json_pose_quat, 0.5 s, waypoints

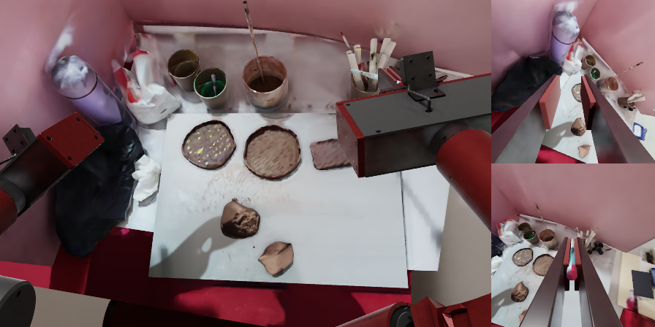R 524 -270 311, 76 18 -63, 23 -97 0, 3. L 448 122 268, 66 5 -75, 50 -78 39, 23. Camera 283 -163 731, 30 12 -95, 7 -99 -10
{"right": {"position": [0.524, -0.270, 0.311], "rotation": [0.050, -0.896, -0.105, -0.429], "gripper": 0.003}, "left": {"position": [0.448, 0.122, 0.268], "rotation": [0.096, 0.878, 0.320, 0.342], "gripper": 0.023}}

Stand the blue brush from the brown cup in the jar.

{"right": {"position": [0.586, -0.233, 0.278], "rotation": [0.070, -0.937, -0.114, -0.322], "gripper": 0.000}, "left": {"rotation": [0.096, 0.878, 0.319, 0.343], "gripper": 0.022}}
